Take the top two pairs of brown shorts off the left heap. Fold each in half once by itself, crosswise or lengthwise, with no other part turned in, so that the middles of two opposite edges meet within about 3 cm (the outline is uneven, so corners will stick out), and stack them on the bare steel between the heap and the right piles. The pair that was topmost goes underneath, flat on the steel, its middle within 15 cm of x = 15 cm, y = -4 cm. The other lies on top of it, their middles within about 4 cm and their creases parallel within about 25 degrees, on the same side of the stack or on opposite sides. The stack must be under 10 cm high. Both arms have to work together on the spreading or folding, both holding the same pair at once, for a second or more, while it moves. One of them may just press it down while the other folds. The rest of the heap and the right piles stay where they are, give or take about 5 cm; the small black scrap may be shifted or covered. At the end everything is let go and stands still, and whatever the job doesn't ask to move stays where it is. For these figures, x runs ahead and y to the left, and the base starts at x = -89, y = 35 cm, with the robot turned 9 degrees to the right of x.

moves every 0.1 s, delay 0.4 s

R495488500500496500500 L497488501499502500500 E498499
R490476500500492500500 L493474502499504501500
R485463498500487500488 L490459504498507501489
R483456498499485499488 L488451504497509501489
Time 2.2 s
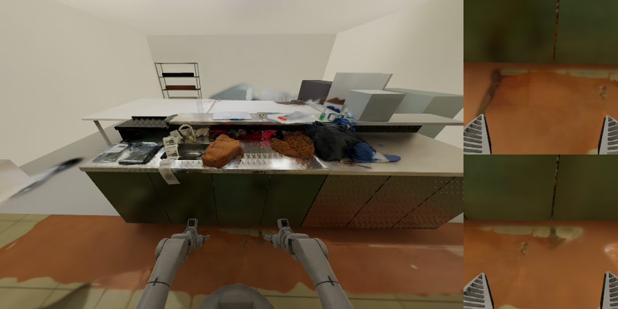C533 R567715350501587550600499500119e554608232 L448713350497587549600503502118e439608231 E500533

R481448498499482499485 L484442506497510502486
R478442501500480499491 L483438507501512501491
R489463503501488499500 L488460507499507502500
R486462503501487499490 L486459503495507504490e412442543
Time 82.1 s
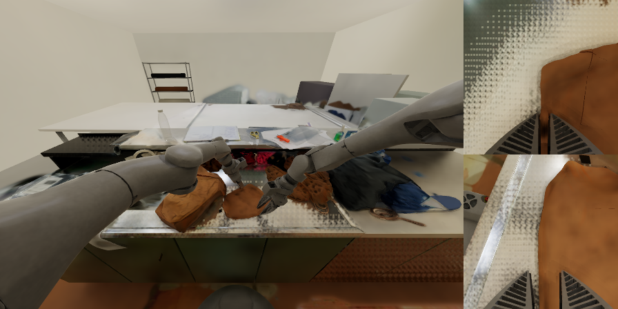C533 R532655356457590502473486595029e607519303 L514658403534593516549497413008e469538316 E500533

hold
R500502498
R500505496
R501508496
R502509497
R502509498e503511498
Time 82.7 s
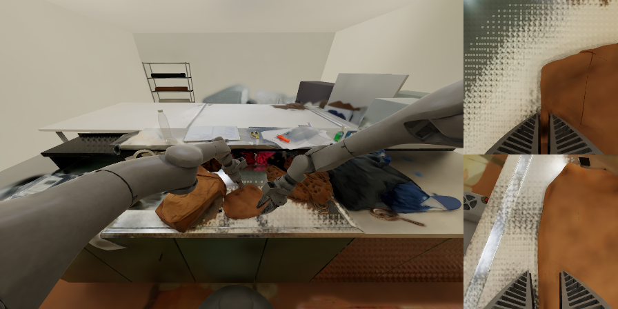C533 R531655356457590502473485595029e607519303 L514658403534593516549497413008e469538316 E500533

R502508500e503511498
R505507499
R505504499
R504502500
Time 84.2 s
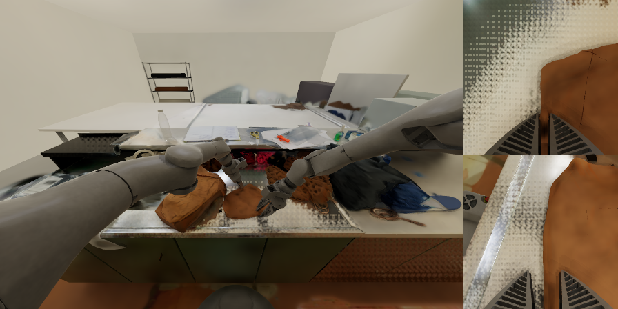C533 R531658355457590502473485595029e608523303 L514658403534593516549497413008e469538316 E500533

R499506501
R498504499
R498502499
hold
hold
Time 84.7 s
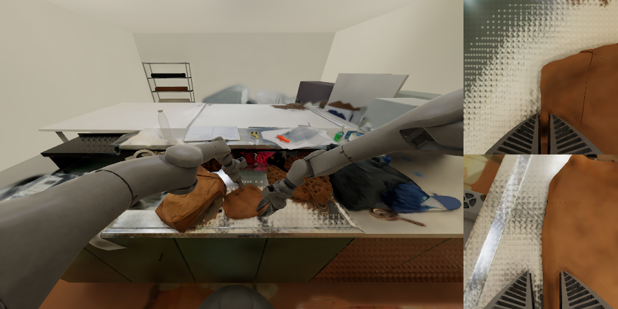C533 R532660355457590502473486595029e608523303 L514658403534593516549497413008e469538316 E500533

hold
hold
R500500500
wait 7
R501501500500500500471
R501501500500500500471
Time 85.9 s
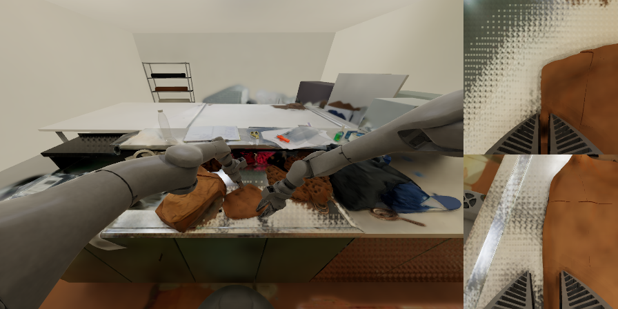C533 R531660355457590502473485595029e608524303 L514658403534593516549497413008e469538316 E500533

R502501498499500499491
R502501497499500499492
R502501497499500499492
R502501498499500499492
R502501498
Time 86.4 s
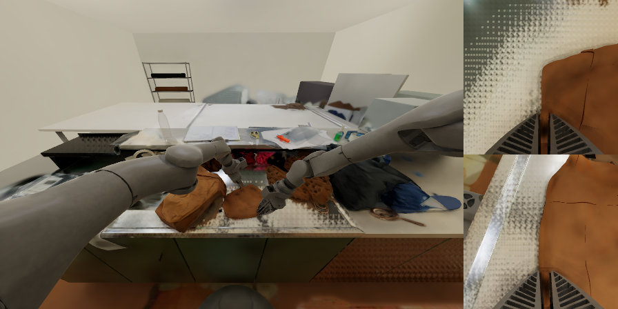C533 R531660356456590502473485595008e608524303 L514658403534593516549496413008e469538316 E500533

R501501498
R501501498
R502501499
R502501499
R501501498
R501501498
R501501498
R502500499501503500492 L501499501500500499493
R503498499502505501492 L502497501500500497493
R506497500503507502492 L503493501501500495493
R507497502504509502492 L503491501501500495493e456490513
R510498503505510502492 L504489502502500495493e453489513
R511498504505511502492e519506478 L502487500500500494493
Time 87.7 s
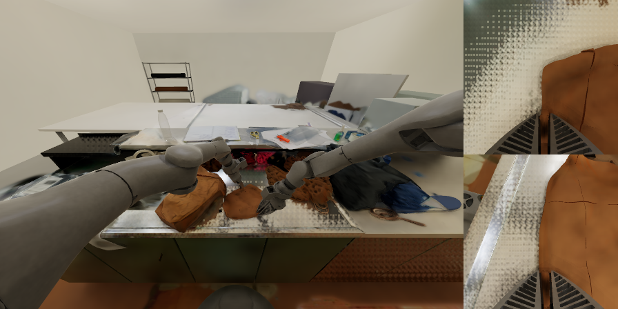C533 R531660356456590504475484595008e608524302 L515658403535592515549496413008e467538317 E500533

R512499504505510502492e519509477 L503486500500500495493
R512500503505508502492 L503486500501500497493
R510502501505506501492 L502483497502499499493
R509502501506505500492 L501482494503499501493
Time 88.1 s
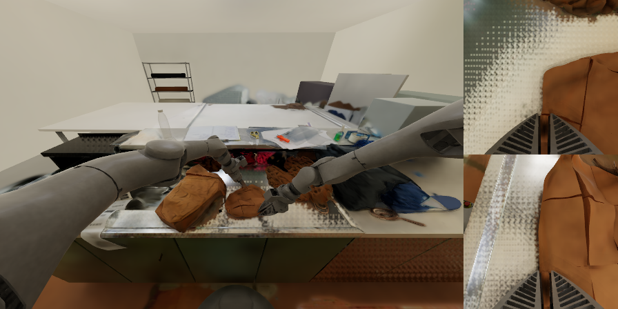C533 R533659356454587514487477596009e614523297 L518654403543589516548493412008e455535320 E500533

R508502501505504499492e510508484 L500481490504500502493
R507501501503503499492e508510485 L501481487505500502493
R506502500502503500492 L502482482505500502493
R504502500503503500492 L502483478504500503493
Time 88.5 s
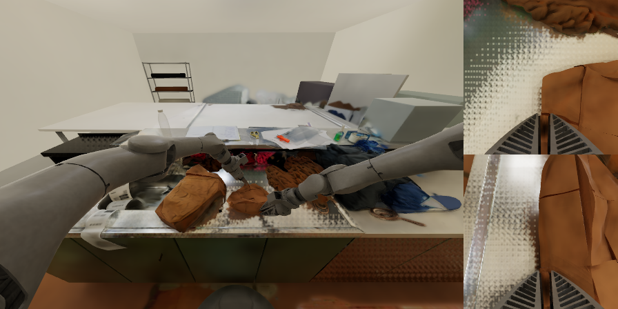C533 R535658357452584526497469595009e619526290 L521648401546587518547493412008e446532321 E500533

R503502501 L502487480503500502493
R503502500 L502490484503500501493e482505496
R503501500 L500496491e489506498
R503501500e502505495 L497504494
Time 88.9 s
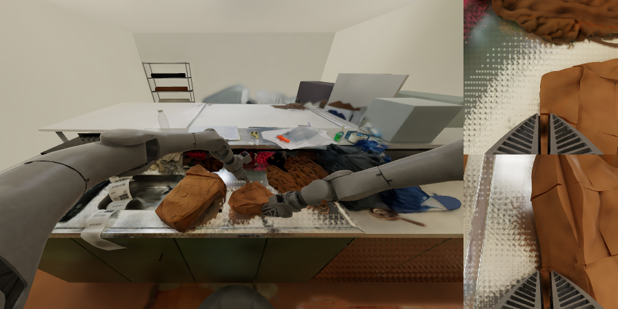C533 R536658357453582532500464593009e622528285 L523640395544587524548501412008e434528320 E500533

R503501500e502505496 L497503499
R502502500 L498502500
L498502500
L498502500
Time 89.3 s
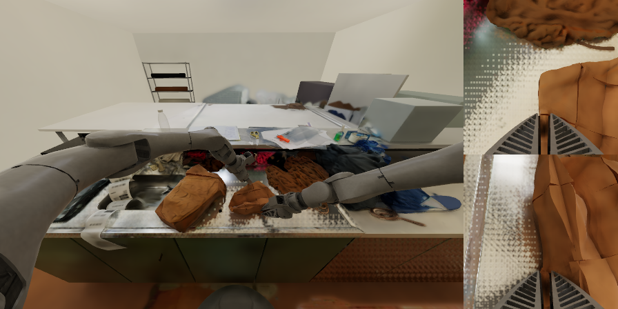C533 R536658357453582533500463593009e622529284 L525636390543586527548504412008e428528319 E500533

L498501500
hold
hold
hold
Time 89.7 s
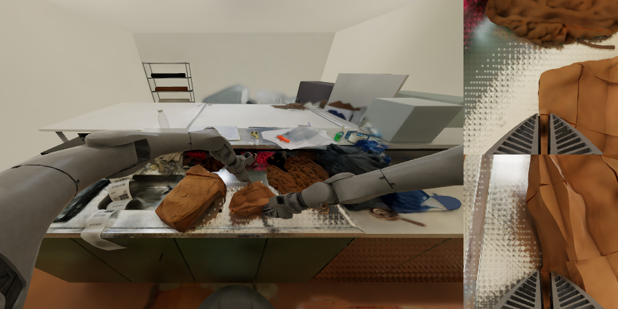C533 R537658357453582533501463593009e623529283 L525636390543586527548504412008e428528319 E500533

hold
R500500501500495499492 L499503504498501499493
R500500501499490497492 L498506508496502499493
R500499502499487497492 L497506514496503498493
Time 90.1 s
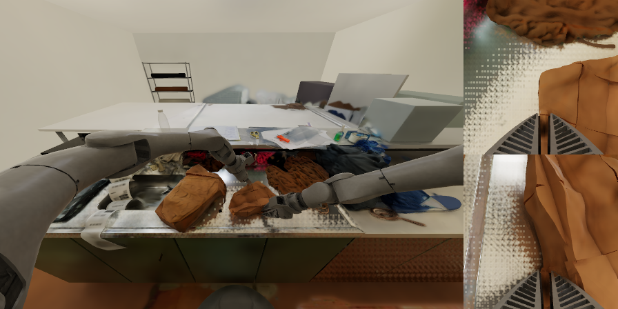C533 R537658357453582533501463593009e623529283 L524637390543586527548504412008e428528319 E500533

R500498503499485496492 L498506516496503497493
R499498503499487497492 L498506515497502498493
R499498503500489498492e495501508 L500506514
R498498502500494499492e499503502 L501507512500499500493
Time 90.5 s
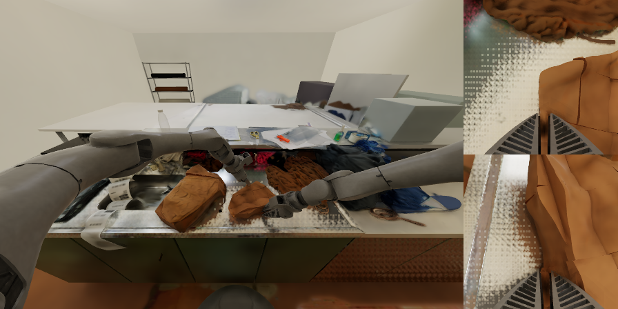C533 R537659356453584528492464593009e622529285 L523639392544587522546500411008e431528320 E500533

R498500499 L501509509499499501493
R499500499501499501492 L502508506499499501493
R499499500502499501492 L503506506499499501493
R498499500 L503504504
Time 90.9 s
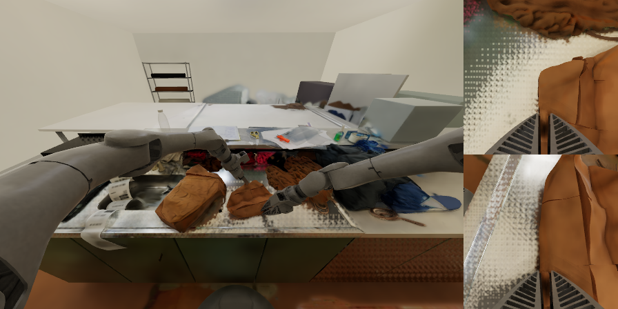C533 R537658357452586519475466591009e619528289 L521642397545587518544496410008e437528321 E500533

L504502502
L504500500
L504500500
L504499500
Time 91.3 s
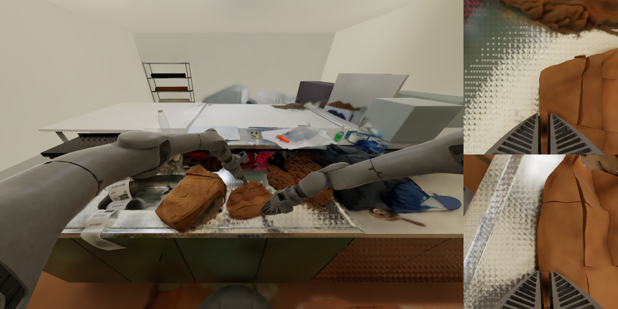C533 R537658357452586520474465590009e620529289 L520646400543588518546495411008e443530321 E500533

L504499500
L503500499
L502500499
hold
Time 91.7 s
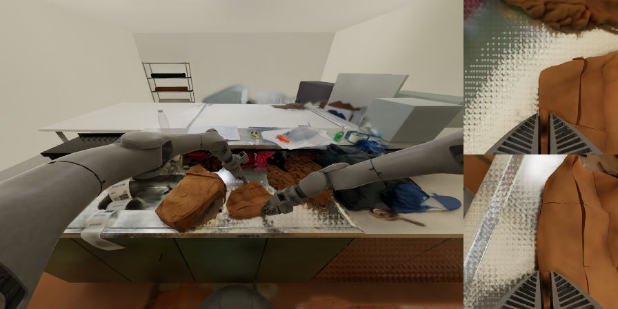C533 R537658357452585520474465590009e620529289 L520646400543589518546495411008e444530321 E500533

hold
hold
hold
hold
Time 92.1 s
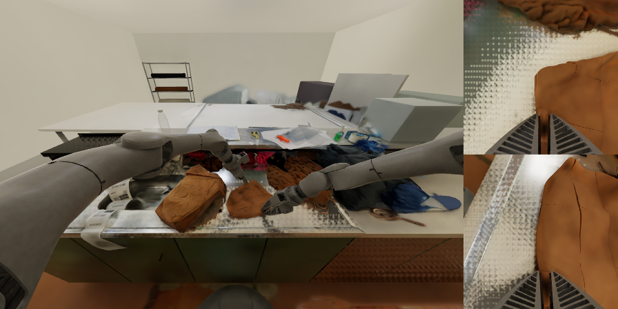C533 R537658357452585520474465590009e620529289 L521646400543588518546495411008e444530321 E500533

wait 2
L502494496501500499493
R500500500501500500492 L503489492501501498493
R500500500502499500492 L502485486501503498493
L503483484502504497493
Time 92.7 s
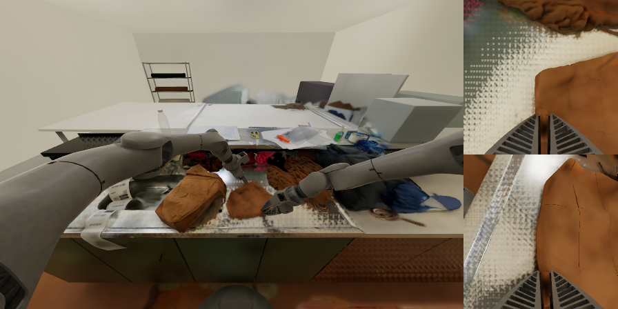C533 R537658357452585520474465590009e620529288 L521646400543588518546495411008e444530321 E500533

R500500501502499501492 L505485480501504497493
R500500501503498501492 L506488478501505498493
L507490474501506499493
R500501500502499500492 L508491470501506499493
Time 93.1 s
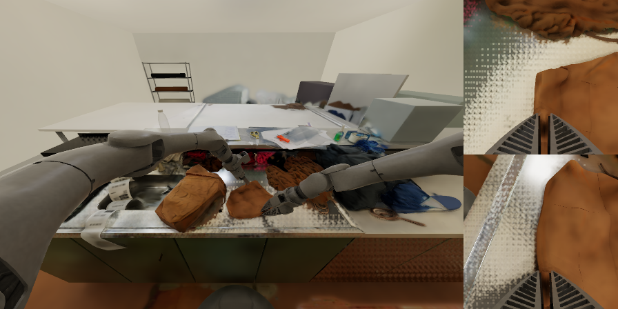C533 R537659357451585520474464589008e620529288 L523642396546587518543496410008e437528321 E500533

L507493475501505499493
R499501499501499501492 L505495481500504499493
L502497491
L501499498e497505499
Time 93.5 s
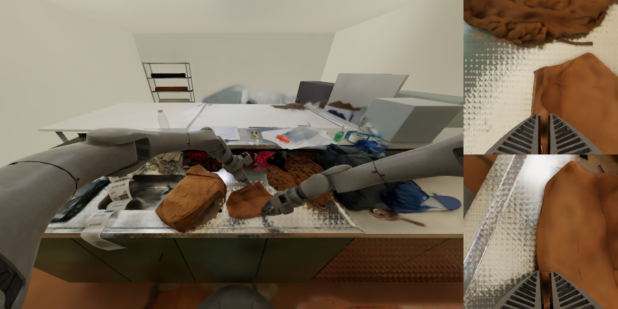C533 R537658357451584522473461588008e620529287 L526637386550585516536497407008e429527319 E500533

Le499505500
L499503497
L499501498
hold
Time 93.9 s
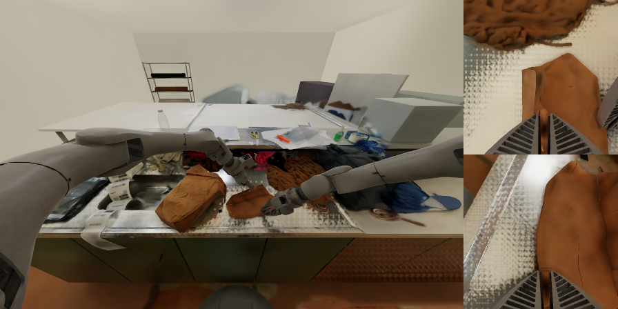C533 R537658357450584522472460587008e621529287 L528635380552584514531497405008e425526318 E500533

hold
hold
hold
hold
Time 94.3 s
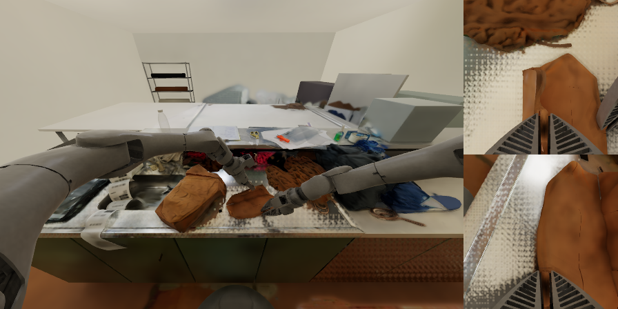C533 R537658357450583522472460587008e621529287 L528635380552584514531497405008e424527318 E500533

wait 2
L502502493500502501493
L504504486500503501493
L507507479500505502493
R500500500501501500492 L508509476500505502493
L507511478500505502493
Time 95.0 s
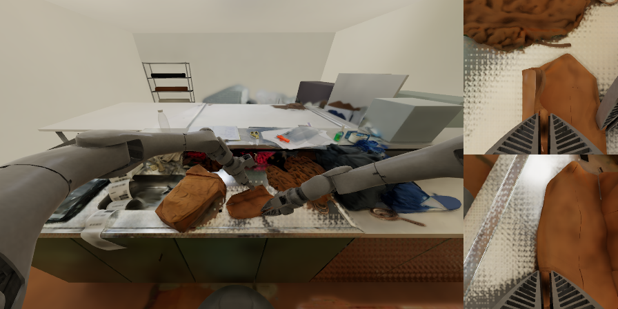C533 R536658357450583522472460587008e621529287 L528635379552584514531496405008e424527318 E500533

R500500500501501500492 L506512480500504503493
L506516482500504504493
R501500501502501500492 L506521482499504504493
R500499501 L504522485499503504493
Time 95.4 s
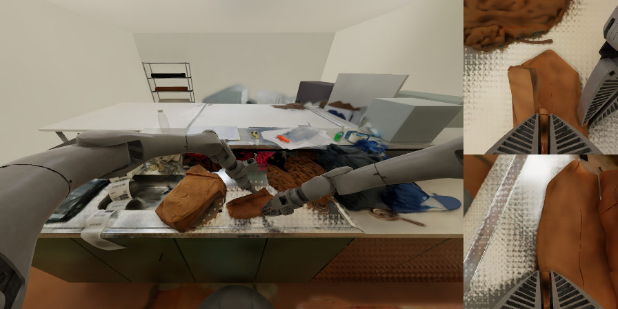C533 R537659357450583523473459587008e621529287 L531637371551586510525497403008e425527318 E500533

R500500499 L501522489499502504493
Re503504495 L499515496500501503493e507510501
Re503504495 L500508499e503508500
R498502497 L498507499
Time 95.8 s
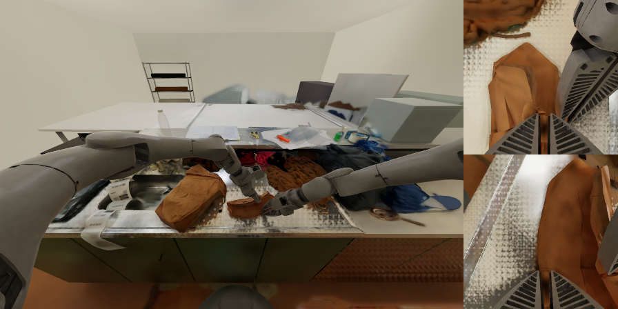C533 R537659358450583525473458587008e621530286 L534643363548588507519497402008e428529319 E500533

R498501497 L498505501
R498501497 L498504501
R498501498 L497504502
R498501498 L497504502
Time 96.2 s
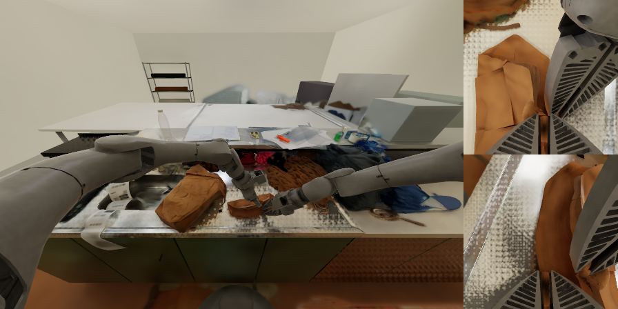C533 R537658358450583526474457586008e622530285 L535647361546589505517497402008e431531320 E500533

R498501498 L497504502
R498500498 L497504502
R498500498 L497504502
R498501498501500501492 L497503501503499502493
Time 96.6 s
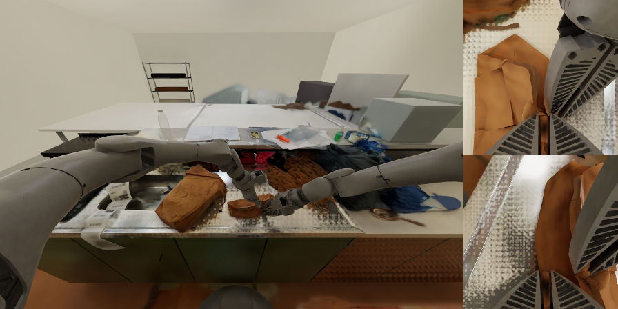C533 R537658358450583526474457586008e622530285 L535647360546589505517497402008e431532320 E500533

R498501498502500501492 L497501501505499502493
R499501497 L498500499505499501493
R499501497502500501492 L498499499505499501493
R499501498501500501514 L499500499503499501514
R500501498500500500509 L500501499501500500505
R501499497500500500513 L499502499500500500515
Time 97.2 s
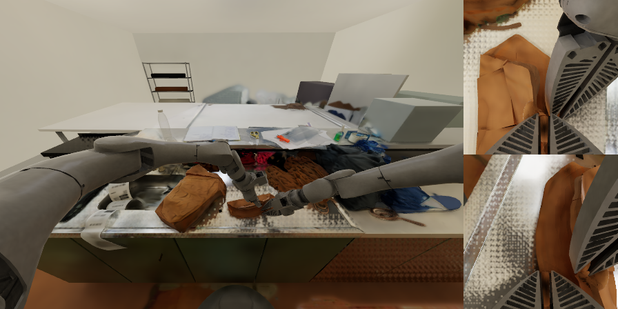C533 R537658358450582527474456586008e622531284 L535646361544589510518502402008e430532319 E500533

R502497497500500500507 L500502500500500500510
R508490498 L498498499499500500506
R512484497 L497493499
R516474499499501500500e511496474 L494486499498500500500
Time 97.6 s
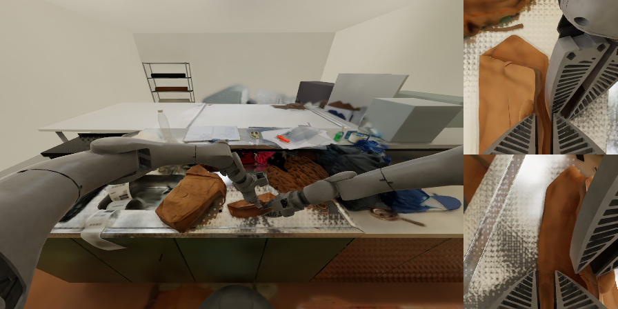C533 R537658357449581528474455585018e623531283 L535646360544589513518506402016e428532319 E500533

R518467501496500499500e509495475 L492481498497500500500
R515459504493501498500 L485474501498496499500
R510453508491502498500 L480468502499493499500
R502450513490504498500 L470464505500489499500
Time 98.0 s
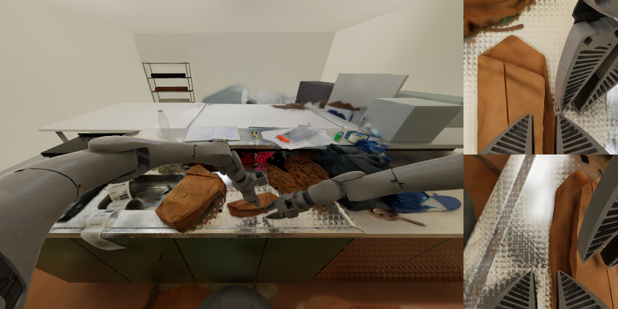C533 R540655353450582526474457586022e625529278 L534644360544589512518505402022e427531319 E500533

R496450515490506498500 L464459506500486498500
R492454515490507498500 L461461505500485498505
R491456515489508498500 L462463506501485499505
R494468513492507498505 L471473505501489499500
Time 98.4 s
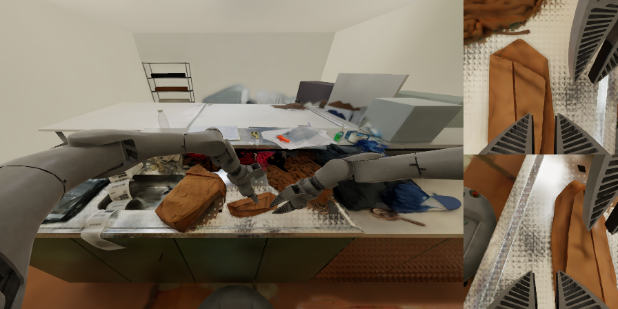C533 R545640351452587514474471592022e627525274 L528632360545589513525502403022e420526316 E500533

R496478511495505498505 L479481504501492499500
R499488507498503498500 L489491501500496500500
R501495506 L496497501
R501498503
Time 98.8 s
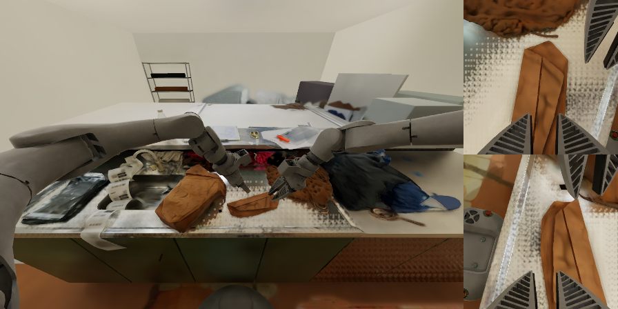C533 R541623354454589504483487598023e623516282 L515616362544587522544501410025e406522310 E500533

R500498503
R500499503
R500499503
R500499502
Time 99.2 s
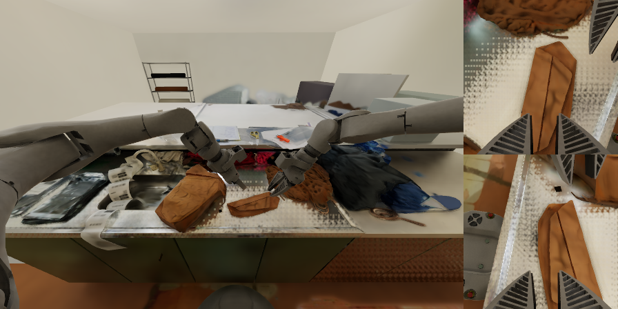C533 R541619356456590502486491599026e621513285 L511612363543587525548502412025e402520307 E500533

hold
hold
R492497501500498500500 L490500503500498499500
R483495501501496500500 L481500505499497499500
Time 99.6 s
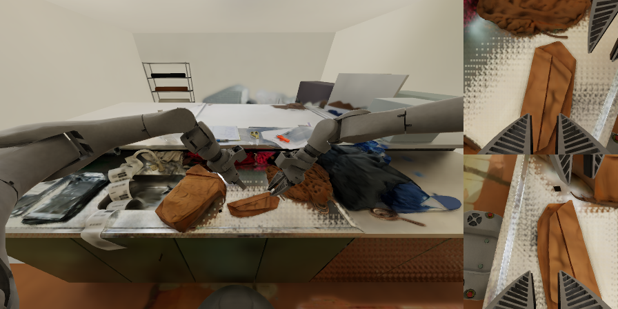C533 R541619356456590502486491599026e621513285 L511612362543587525548501412025e402520307 E500533

R473495499501493499500 L470500509499495499500
R466495498501491498500 L462499512499493499500
R460497497501489498500 L453500513498491499500
R457498497501488498500 L448500514498491499500
R454499497501488498500 L445500515498491499500
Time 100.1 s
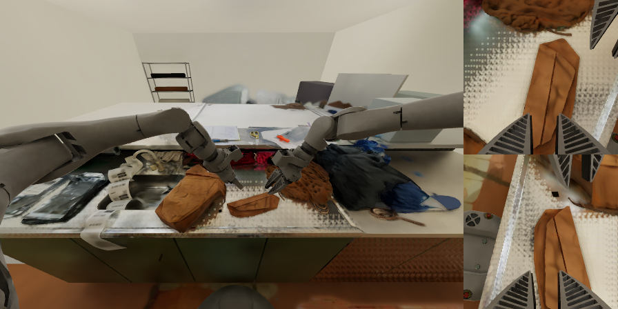C533 R536616358456590503483489598026e619512288 L506612363543587525551500414025e399520304 E500533

R452500497501488498500e469504531 L444501515498490499500
R452504497501487497500e467508531 L442502516498490499500
R456510496500488496500 L443502516498490499500
R451514497501487497500 L439506517497489498500
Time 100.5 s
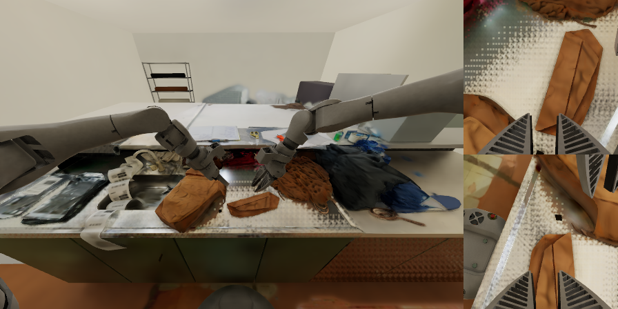C533 R519613358458591499468487594026e610508298 L487612368541587527560496420025e390519295 E500533

R445517497502485497500 L434510518497488498500
R443521495501484497500 L432514518497488498500
R443523495501485497500e444529523 L434515518498489498500
R450523495501487497500e450531517 L443516515498491499500
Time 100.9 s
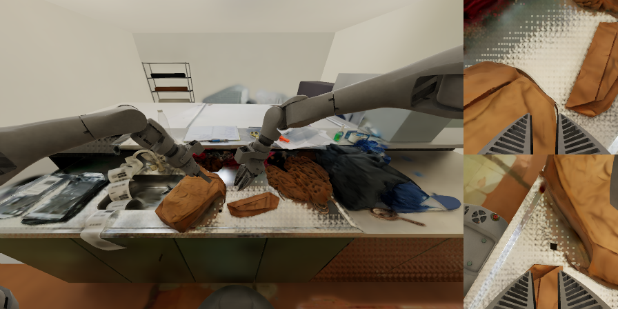C533 R499613358461592495453485587026e596510310 L464613374539587529570493429025e384517286 E500533

R458525493500490498500 L451516513498492499500
R467525494500492499500 L463517510499494499500
R473524495500494499500 L469518508500496500500
R478524496500496499500 L475519506
